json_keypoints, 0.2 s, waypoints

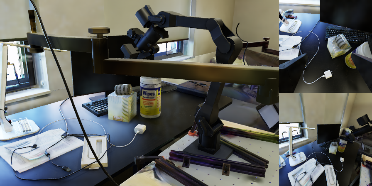R 377 -14 333, 72 -4 -69, -2 -100 4, 86. Camera -321 795 527, 60 -74 -30, -78 -63 0
{"arm": {"points": [290.5, -9.3, 416.2, 377.9, 38.9, 331.0, 376.1, -67.0, 335.3]}}

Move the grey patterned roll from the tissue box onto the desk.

{"arm": {"points": [336.7, -20.7, 407.9, 413.8, 21.8, 310.6, 414.2, -83.5, 322.8]}}
